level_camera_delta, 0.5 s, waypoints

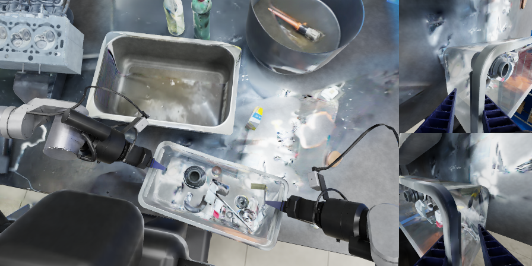R 202 723 -34, -60 77 22, 74 63 -22, 41. L -134 721 75, 62 77 -17, 72 -64 -25, 37. Camera 874, -2 97 24, 100 2 0

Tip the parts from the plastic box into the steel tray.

R484475518501496500459 L484476508501497500463
